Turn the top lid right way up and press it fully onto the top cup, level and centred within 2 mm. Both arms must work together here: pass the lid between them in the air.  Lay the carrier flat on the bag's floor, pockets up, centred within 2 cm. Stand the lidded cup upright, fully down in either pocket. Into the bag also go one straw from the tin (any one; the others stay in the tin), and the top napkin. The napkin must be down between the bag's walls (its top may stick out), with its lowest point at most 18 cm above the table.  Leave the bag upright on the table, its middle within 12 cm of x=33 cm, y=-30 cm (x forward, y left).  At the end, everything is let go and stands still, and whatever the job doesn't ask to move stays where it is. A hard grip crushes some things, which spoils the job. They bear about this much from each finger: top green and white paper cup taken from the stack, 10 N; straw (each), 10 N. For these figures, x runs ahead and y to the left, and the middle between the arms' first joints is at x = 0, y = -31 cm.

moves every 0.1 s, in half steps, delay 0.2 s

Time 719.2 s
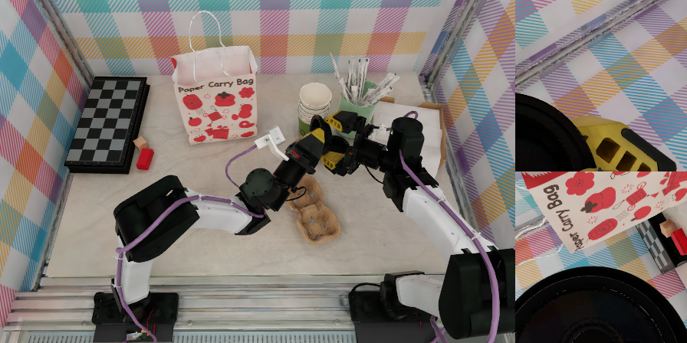C560 R534676376422521559494592460077 L531665372560469573519416449000

R497498494499496501491
R498496496500498500491
R497498497500498500495
R497496497500498500495
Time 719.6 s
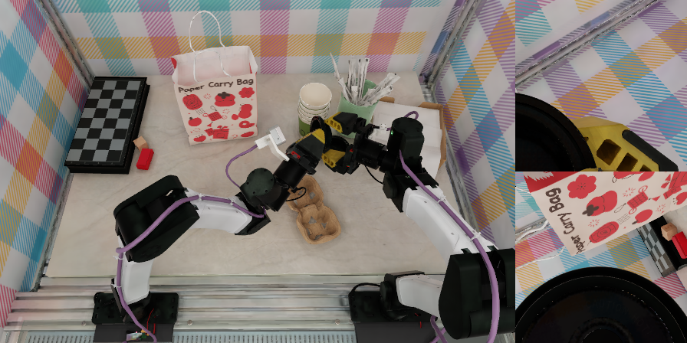C560 R534676376422521559494591460072 L531665372560469573518416449000

R500496497500498500495
R500498497500498500506
R497498497
R497496497
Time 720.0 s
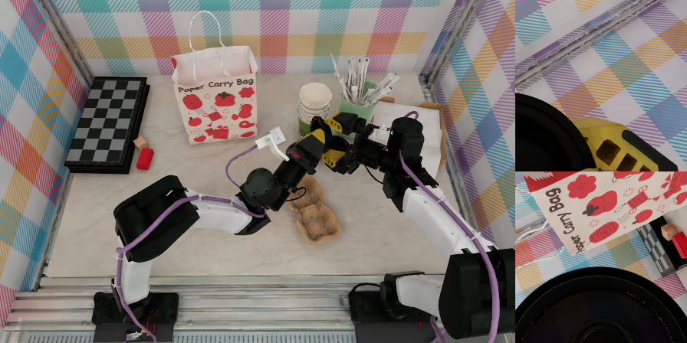C560 R534676376422521559494591460072 L531665372560469573518416449000

R497498497
hold
R499498499
hold
hold
R497498497
R497498497
R499498499
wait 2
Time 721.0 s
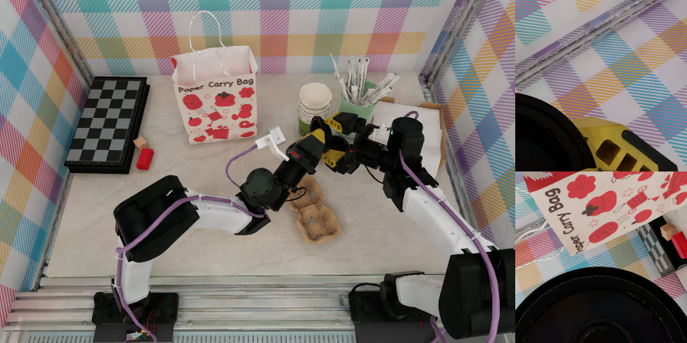C560 R534676376422521559494591459072 L531665372560469573518416449000

R497498497
R497498497
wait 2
L500498500501500499524
L500498500501500499524
L500498500500500500517
R504506504
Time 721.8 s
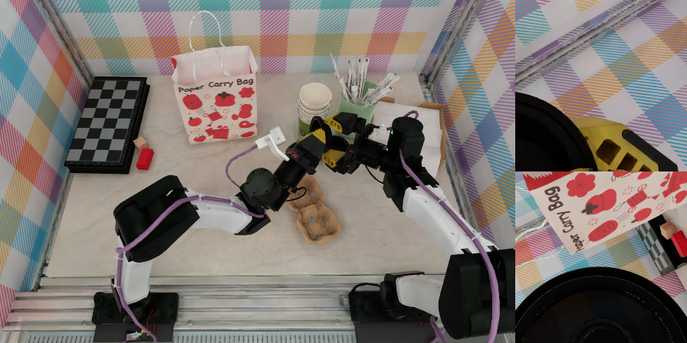C560 R533675375420520557495591460072 L532665371561468573518416449023

R506508505499506499500 L497498503
R506508505499506499500 L494496503
R525510509500504494500 L468498490
R543512515502504491500 L442500478
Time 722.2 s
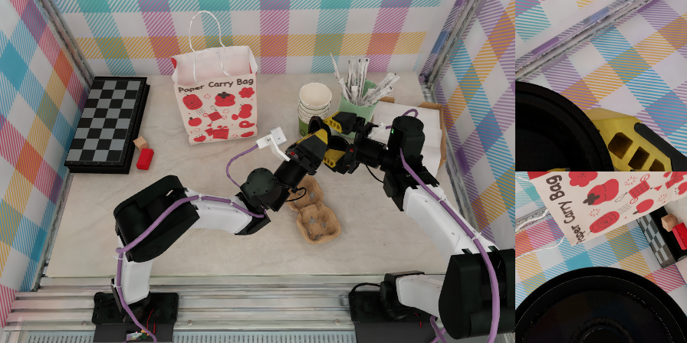C560 R533675375420520556495592460072 L532666371562469573518416449024

R543512515501502493500 L438498476
R526512516502496483500 L428480473507502501500
R508518515503490473500 L422472470512508505500
R504526514500490473500 L426474471512508508500
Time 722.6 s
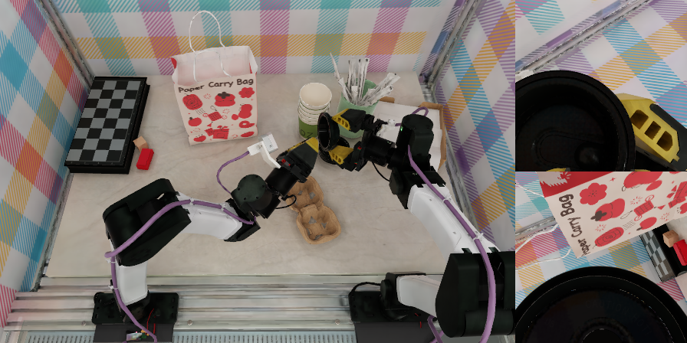C560 R539673378422521560500594467072 L524669366564474572521416450024

R505536515501490466500 L427472477514512518500
R507544517501490460500 L434486475516518530500
R507542522502490453500 L431502472515522543500
R507542525504492450500 L433508469515526549500
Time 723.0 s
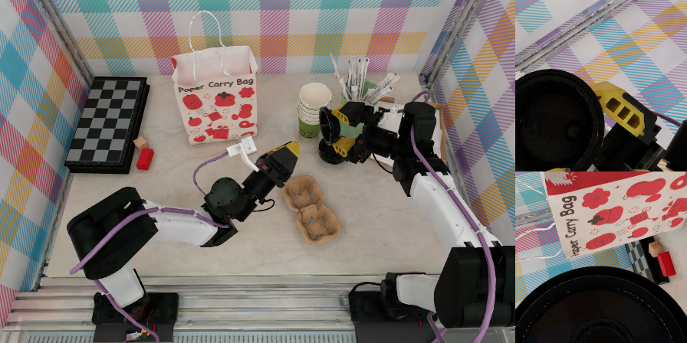C560 R539671380423527558514596474072 L513664362569473567522419446024

R510546525504492447500 L440518465514528553500
R507552522503492446500 L444532463513530557500
R508554521503492446500 L446542462510530560500
R508552521503492446500 L444548460509530562500
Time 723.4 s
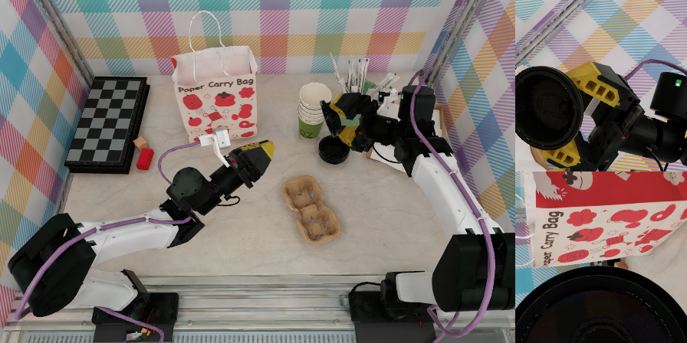C560 R540670386428538558536592485072 L501658358580481557529429436024

R508552521504492445500 L443550459506532562500
R510548522504490445500 L441544458507532561500
R510548522504490445500 L443530459509534556500
R512548522504492445500 L441520455511534553500
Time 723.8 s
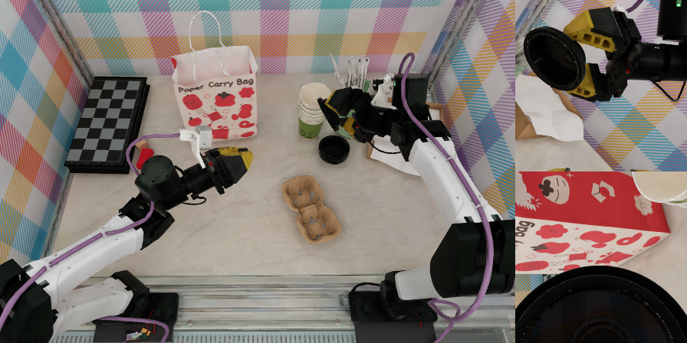C560 R540671390436548559558581496072 L490662354588502547539441429024

R512548522506492443500 L451524459515534552500
R512548522504492442500 L460532458518534551500
R514546523506492443500 L478544467524532548500
R515546525506492443500 L490550478529528545500
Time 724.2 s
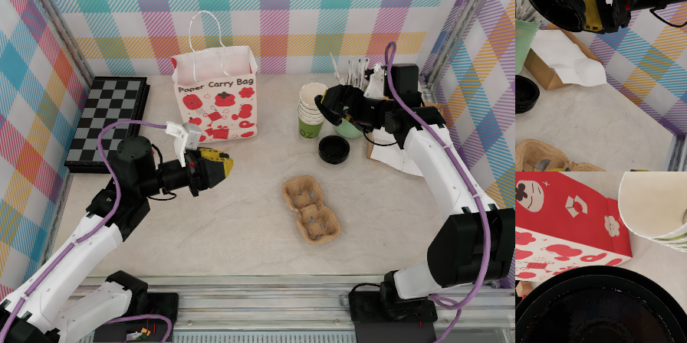C560 R541672394446557562576565507072 L481662350591521536541457420024

R517546523506492443500 L501558490533524544500
R517544526507492442500 L506554500538522542500
R516542528507494442500 L506546505542520540506
R516540528507494442500 L509540511545518540506
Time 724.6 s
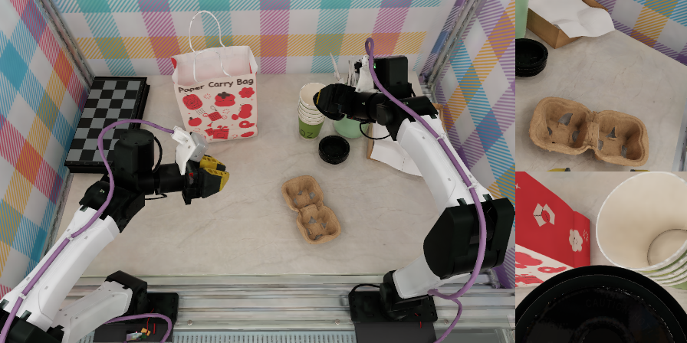C560 R541672399457563565589543517072 L481670347589536527537475411024

R516540530507494442500 L505528512536512529500
R516542533508494443500 L499514513525506520500
R512548540503496455500 L495504514516502512500
R508550545500498465500 L496498513510500507500
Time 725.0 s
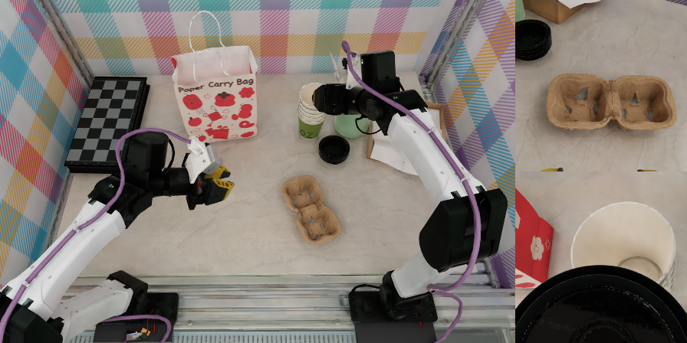C560 R542673403469565569595518524072 L482675346586544526532494405029

R504544547499502477500 L498496511507500504500
R501538541499502483500 L499494513507498504500
R496532534499502486500 L499496510
R496526531499502489500 L499498507
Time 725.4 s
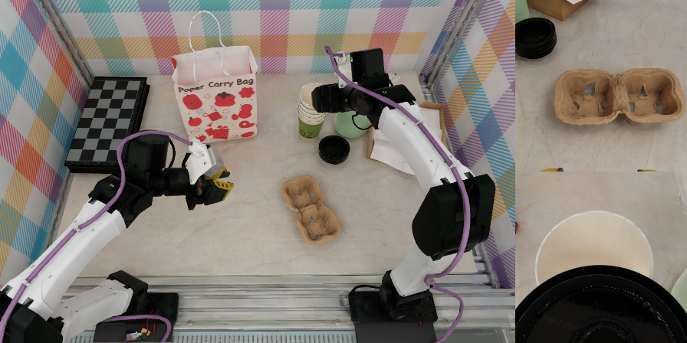C560 R542678408476568570596506526072 L482675347585545527531498405029

R496528529500502492500
R497530527500502492500
R497532527497502492500
R496530529497504492500
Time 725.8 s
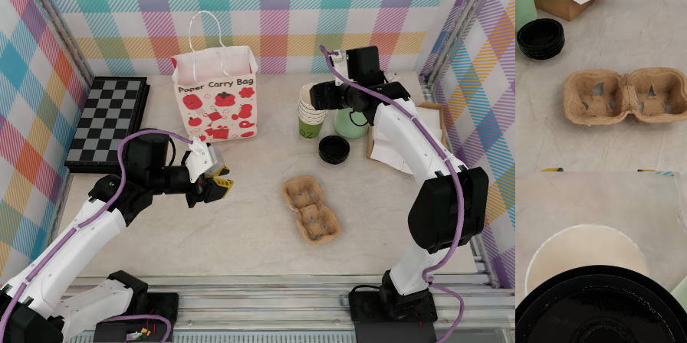C560 R542678411478567571596503527072 L482675348584545528532500405029

R497528521497504492500
R498526514495504493500
R499526510497504494500
R499526510496504496500
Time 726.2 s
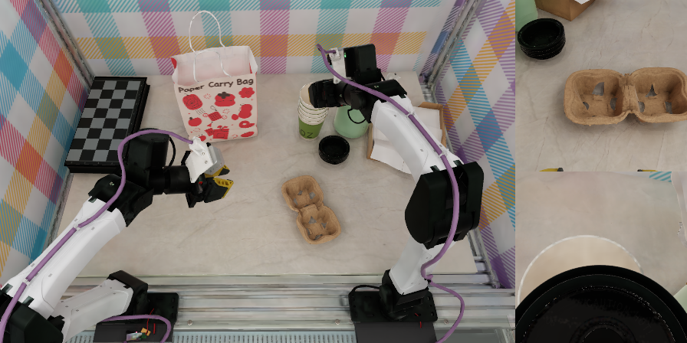C560 R541679414478567571596502528072 L482675348584545529532500405029

R498528509494504495500
R499530507494504495500
R499526507496502496500
R500518503
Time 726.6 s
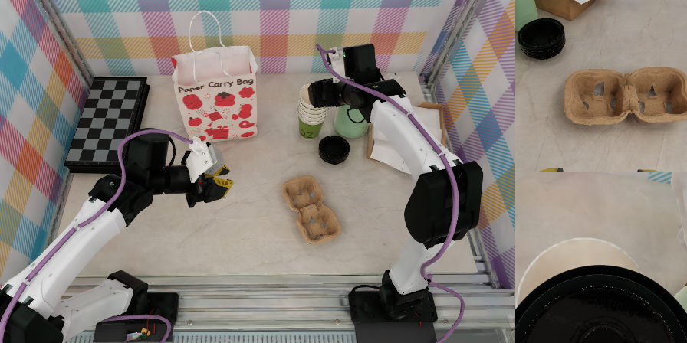C560 R541680414480568571596501527072 L482675348584545529532500405029

R501508501
hold
hold
R500504500
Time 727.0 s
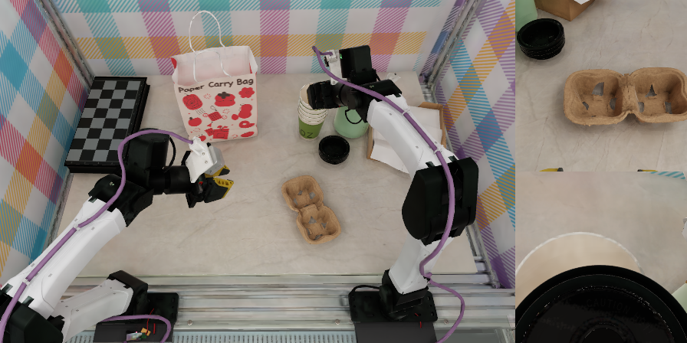C560 R541682415481568570596500526072 L482675348584545528532500405029

R500506497
R500506497
R500506497
R500506497
R500506497
R500506497
R500506497
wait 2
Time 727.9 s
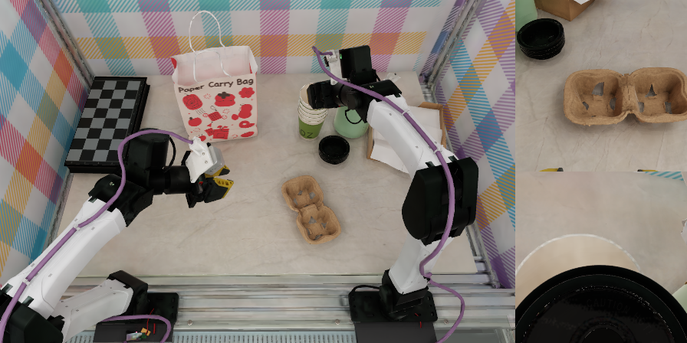C560 R541682415481568570596500526072 L482675348584545528532500405029

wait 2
R496498504
R492500509
R491500510501500501500
R487498515
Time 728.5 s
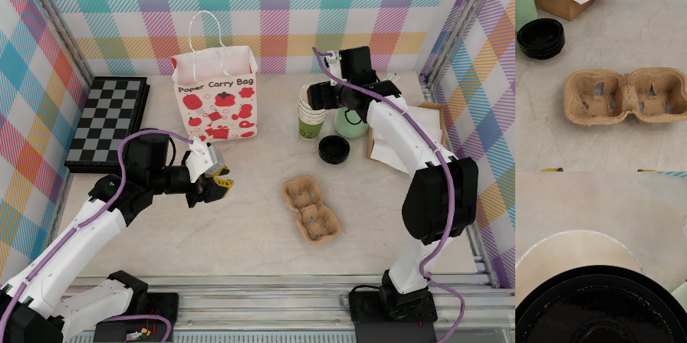C560 R541683415481569570596500526072 L482675348584545528532500405029

R485490519506500503500
R487486521509502502500
R487482521510502504500
R487480523510502504500
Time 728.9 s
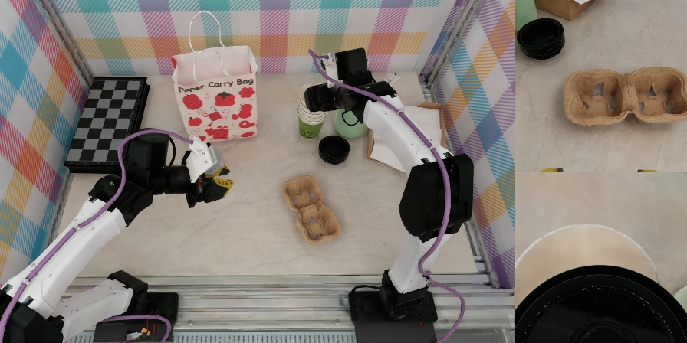C560 R539686416480570569596500528072 L482675348584545528532500405029

R490482523510504504500
R490486523507504504500
R490486523507504504500
R493484523507504504500
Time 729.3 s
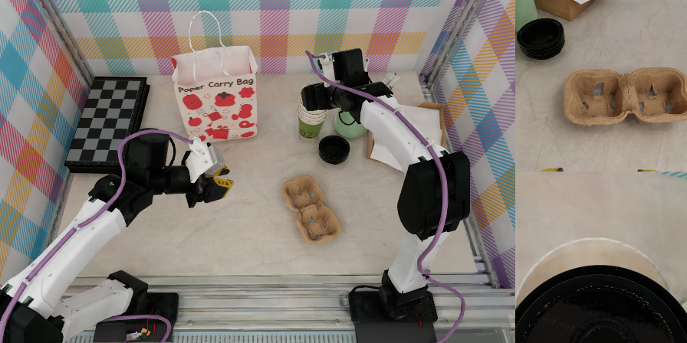C560 R538686418480568570596500528072 L482675348584545528532500405029

R494484524509504502500
R494482524509504502500
R494482524509504502500
R496484523507504504500
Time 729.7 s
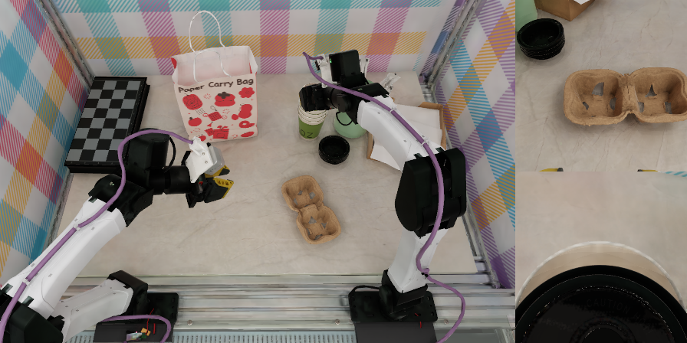C560 R537688419480568570596500528072 L482675348584545528532500405029

R496486523507504504500
R498488520506504503500
R498492517506504503500
R499498513
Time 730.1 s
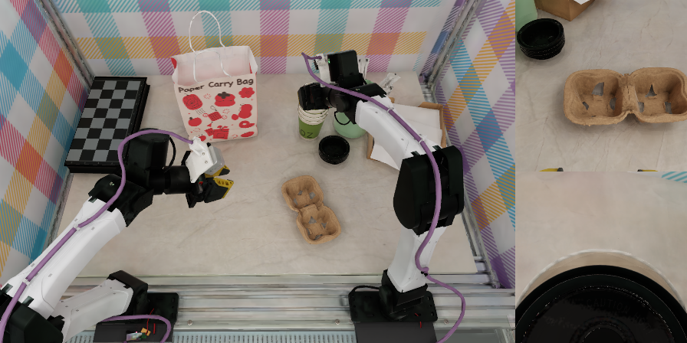C560 R536688421479567572596500528072 L482675348584545528532500405029

R501504511
R500510508
R502516507
R502520504
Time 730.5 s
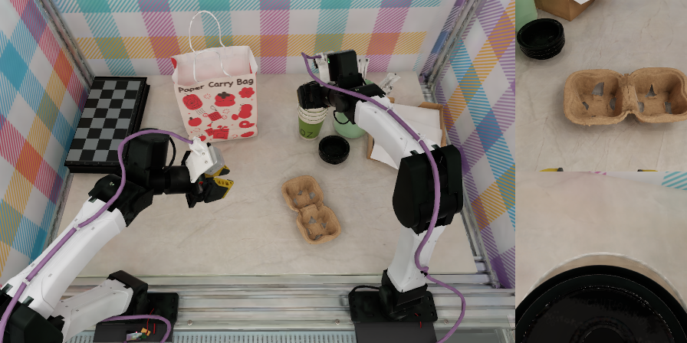C560 R536688422479565573596500528072 L482675348584545528532500405029

R503526503
R503532500
R503530497493504499500
R503530494490502499500
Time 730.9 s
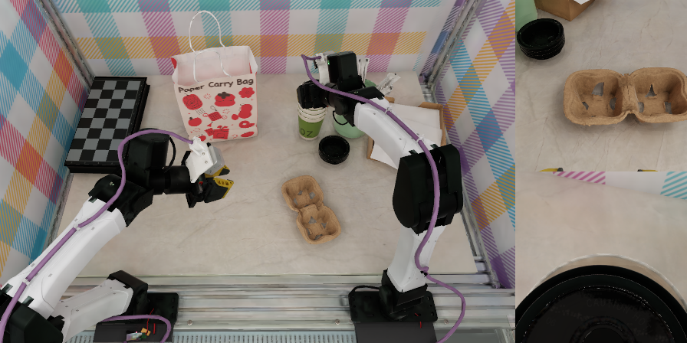C560 R536688423479562575596500528072 L482675348584545528532500405029

R504530493490502499500
R504530493490502499500
R504530493490502499500
R504530493490502499500
R504530493490502499500
R502530491490502499500
R502528491490502499500
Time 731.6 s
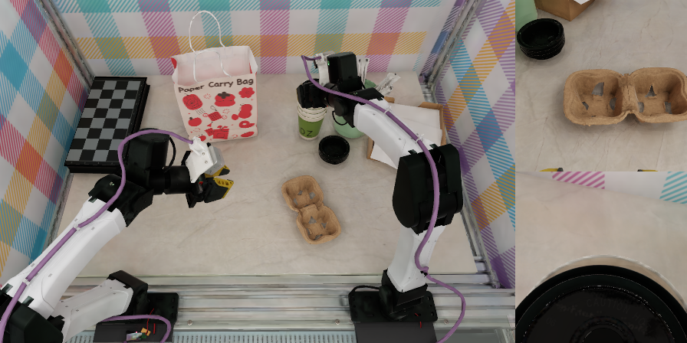C560 R536689424479562576596500527072 L482675348584545528532500405029

R500500500500500500500
hold
hold
hold
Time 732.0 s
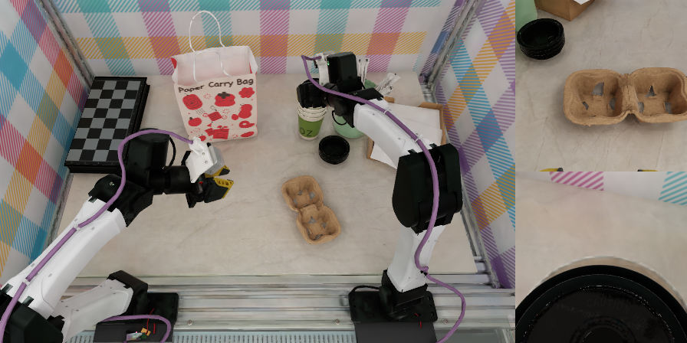C560 R536689424479561576596500527072 L482675348584545528532500405029

R500502497497500500500
R501504496496500499500
R500504494493500499500
R501506493491500498500
R500508492490502496500
R500508492491502498500
R500510492491500498500
R501514490491500498500
R501514490491500498500
R500514492491500498500
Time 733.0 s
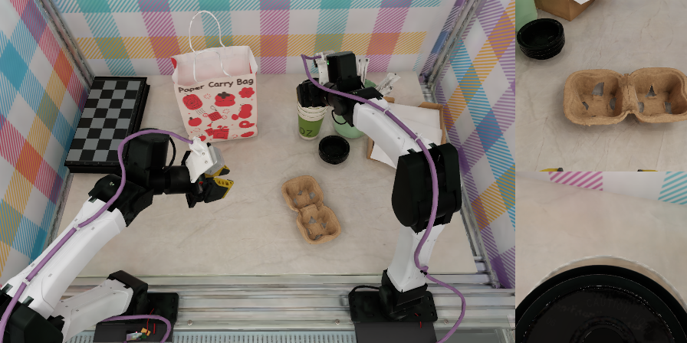C560 R536689424479562576596500526072 L482675348584545528532500405029

R501512490491500498500
R501512490491500498500
R500512492491500498500
R500512492491500498500
R500512492491500498500
R501512490493500499500
R500512492494500497500
R500512492494500497500
R500506492
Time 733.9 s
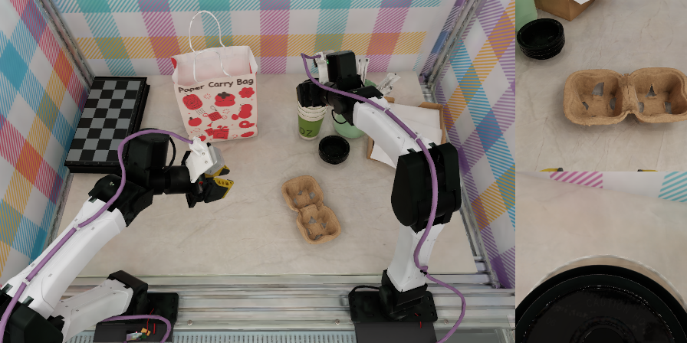C560 R536689424479562575596500526072 L482675348584545528532500405029

R501500493
R501492493
R500486494
R501476496496500499500
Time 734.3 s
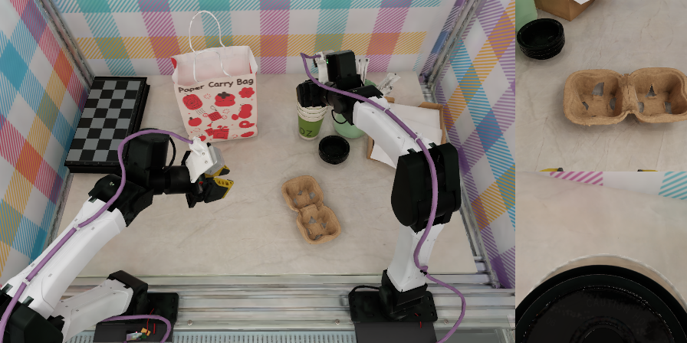C560 R535689424480564574597500526072 L482675348584545528532500405029

R501466496496498499500
R504468490
R506470484
R508468483507498501500
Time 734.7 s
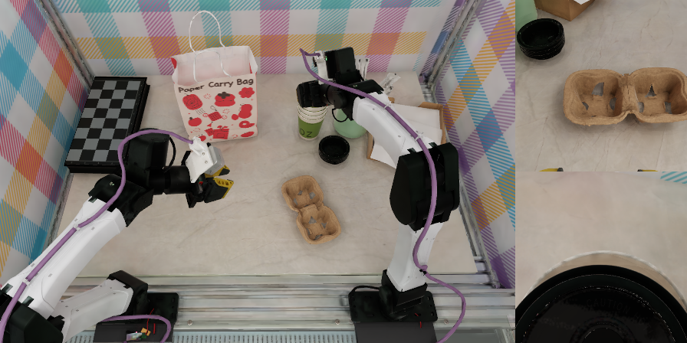C560 R536688422481569570597501526072 L482675348584545528532500405029

R508466485508498500500
R509468481508500500500
R510466480510500501500
R509466475510498501500
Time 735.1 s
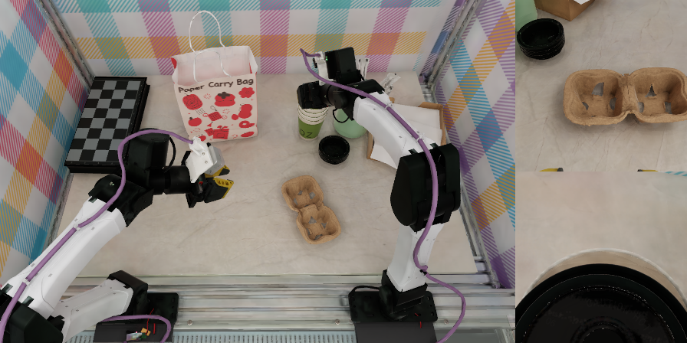C560 R536689421481569569597501526072 L482675348584545528532500405029

R509466475510498501500
R507466480508498500500
R505466486508498500500
R505466488508498500500
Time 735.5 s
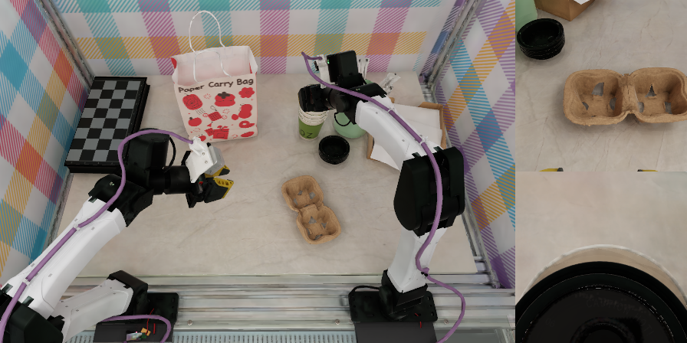C560 R537689418481569570597501526072 L482675348584545528532500405029

R505466488508498500500
R507466490508498500500
R504468493510498501500
R501468499509498502500
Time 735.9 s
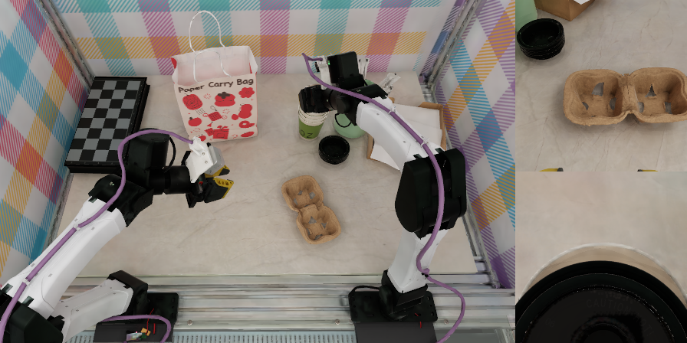C560 R537689417481569569597501526072 L482675348584545528532500405029

R502472504509500502500
R499472510510500501500
R499472510510500501500
R498472511510500501500
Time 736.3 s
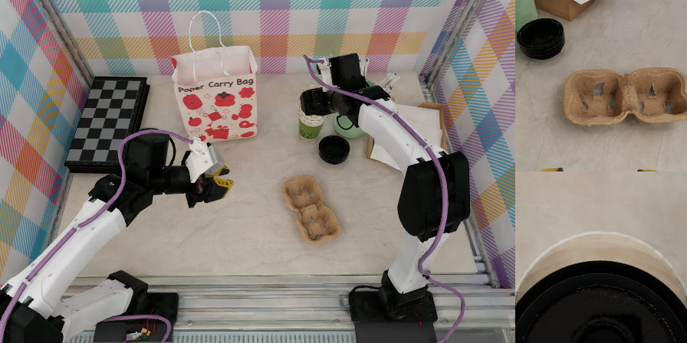C560 R537688415481570569597501526072 L482675348584545528532500405029

R498472511510500504500
R498472511510500504500
R498472511510500504500
R498476511509500502500
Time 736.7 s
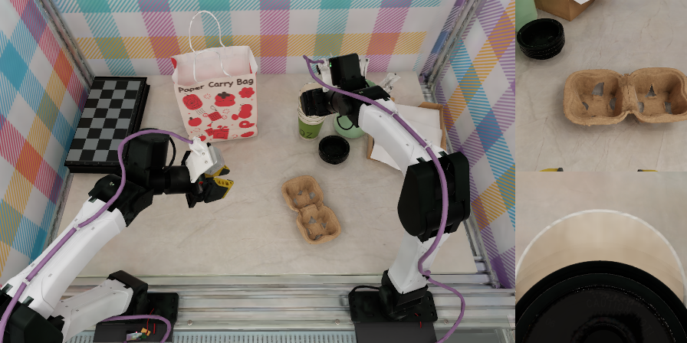C560 R538688415481570569596500526072 L482675348584545528532500405029

R496482513509500502500
R498484511507500501500
R499486510506500503500
R499490507
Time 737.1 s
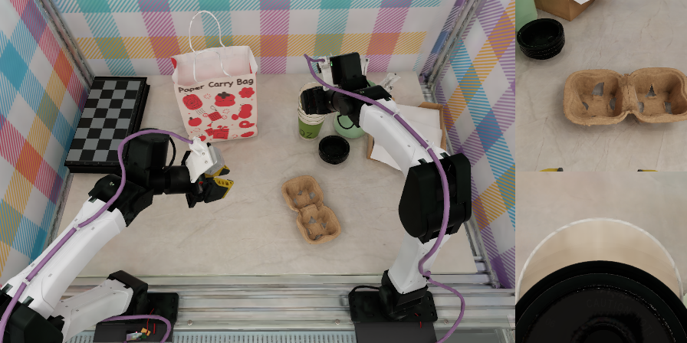C560 R537687415480569570596500527072 L482675348584545528532500405029

R499494504
hold
hold
hold
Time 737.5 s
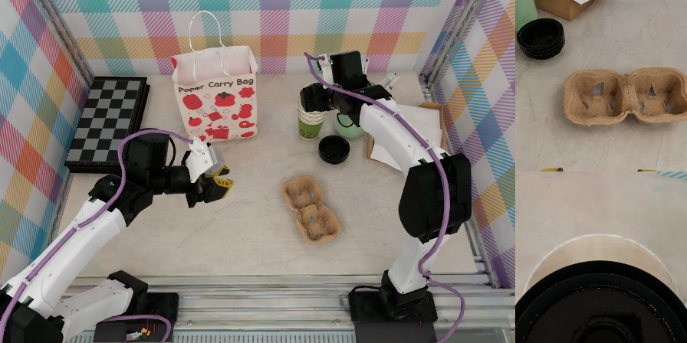C560 R537685416480567571596500527072 L482675348584545528532500405029

hold
R499502504496500499500 L511508526503496494500
R499502510 L524514554506492487500
R499506510491500498500 L529520566508490483500
R499530507484500494500 L534530576507486480500
R499552504477500493500 L535526580512484478500
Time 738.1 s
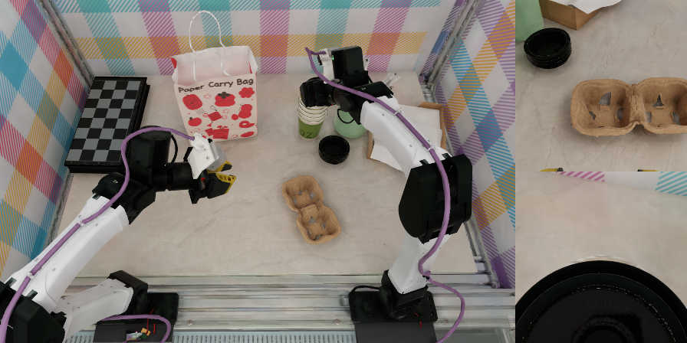C560 R537679418479563575596500527072 L484676353586541531534500406029

R499568504474500493500 L532516578514484478500
R500578503471500490500 L533514583517482478500
R499576501471498490500 L530512589519478476500
R499568504473498492500 L527510584517480478500
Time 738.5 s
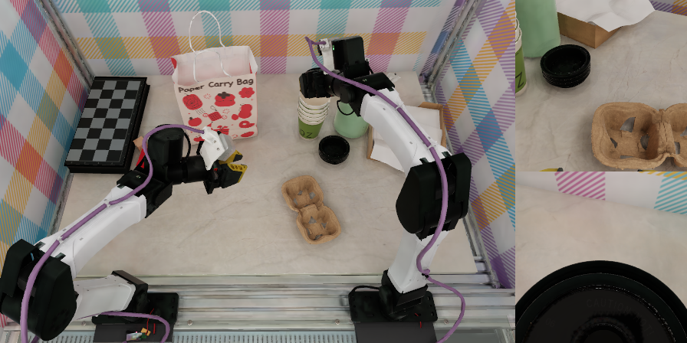C560 R536677420479564574596500527072 L490681363588533536538499408029

R500566503474500493500 L527514584516478477500
R499570501474500493500 L527510586518478474500
R499574499475500491500 L525508579517478475500
R499576499477500493500 L524506584517476475500
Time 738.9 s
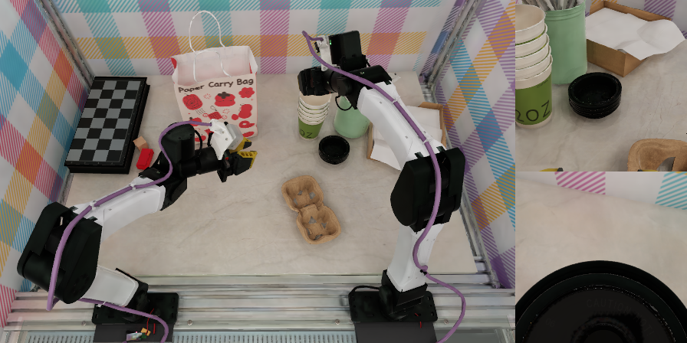C560 R535677423480567572596500527072 L496686377588521543544499410029

R501574499478500494500 L523494582520476475500
R501572499478500494500 L523484582523478475500
R501568499481500494500 L513476563519480479500
R501566499481500494500 L510474555517482481500
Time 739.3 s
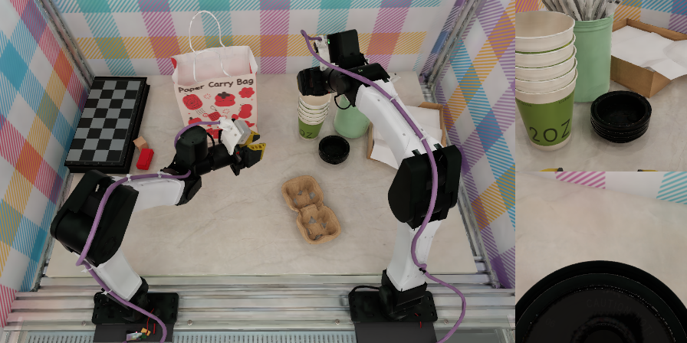C560 R535678423480568571596500527072 L500691386586513549550498413029

R501566499481500494500 L507478549516484482500
R499568499481498494500 L508488551513484485500
R499568499481498494500 L505500545509484487500
R500568497481500494500 L503498538508486488500
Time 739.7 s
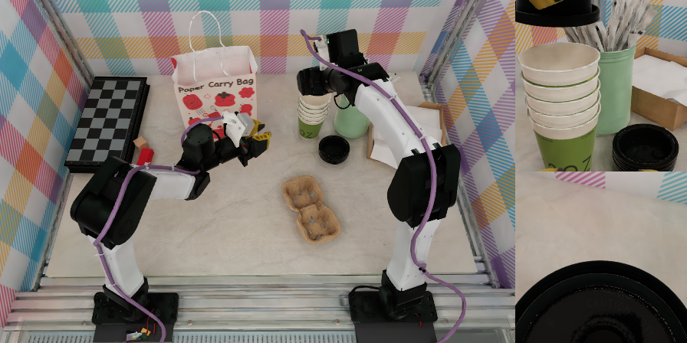C560 R535678423480568571596500527072 L503689392585504553553500415029

R501566499481500494500 L502496534508486488500
R501566499483500495500 L502496531508486491500
R501566499483500495500 L500500530507486493500
R500566497483500495500 L502502531505488491500
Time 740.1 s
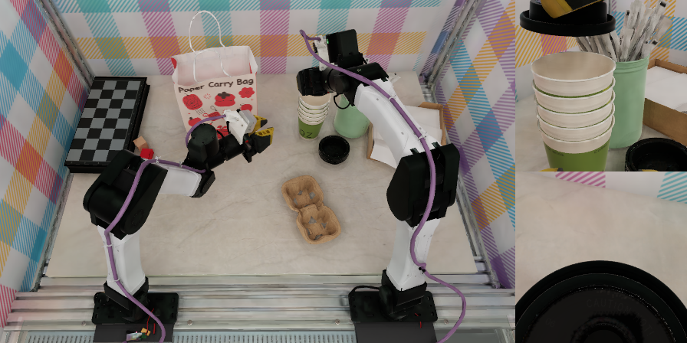C560 R535679424480568571596500527072 L504690395583500555555499417029

R500560497483500495500 L499502528504488493500
R503542494487500496500 L496504523503490494500
R503520494493500499500 L494502516503490497500
R501502496 L494502516503490497500
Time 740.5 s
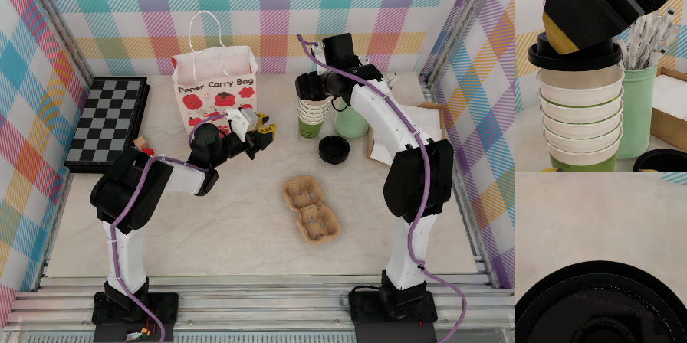C560 R535687424482573565596500527072 L505690397583497556556499417029

L494502516503490497500
L494502516503490497500
L495504512501492499500
L496504507
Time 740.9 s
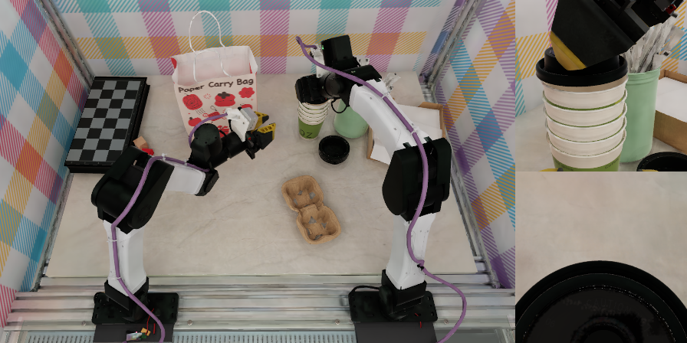C560 R535687424482574565596500527072 L505690398582496558558500418029

L497500503
hold
hold
hold
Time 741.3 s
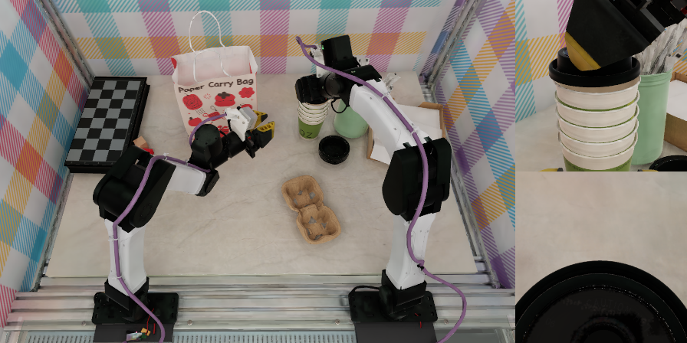C560 R535687424482574565596500527072 L504690399580495560560500420029

R500496500
R500494500
R500494500
R500496500
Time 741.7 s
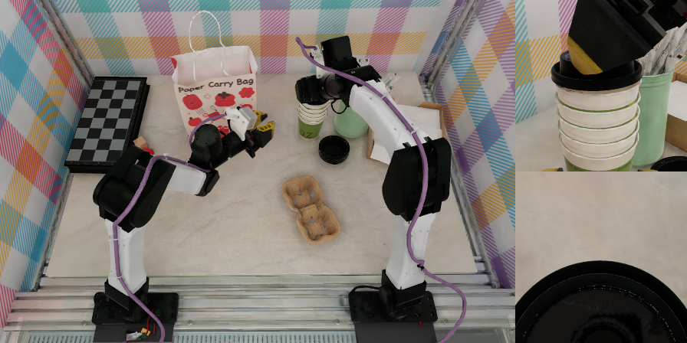C560 R535688423482574564596500527072 L504690399580495560560500420029

R501500499
R501502499
R500502500
R500502497
R500506494
R501508493499500499500
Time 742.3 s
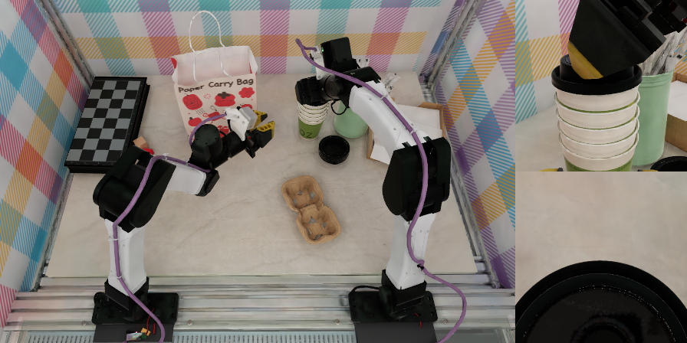C560 R535689423482574565596500527072 L504690399580495560560500420029

R502512491
R501516490494500497500
R502518489494500497500
R502518489494500497500
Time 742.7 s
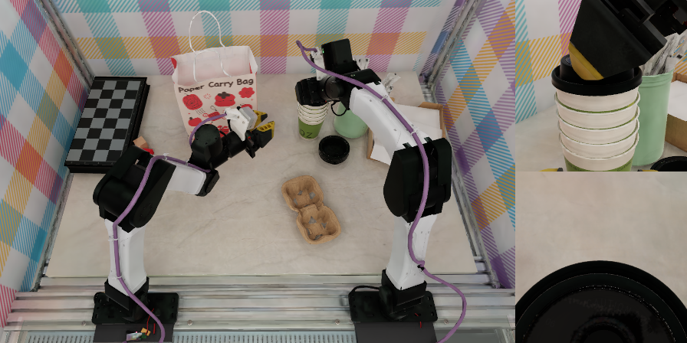C560 R535689423482573565596500527072 L504690399580495560560500420029

R502516489494500497500
R502510491
R502510491
R502510491
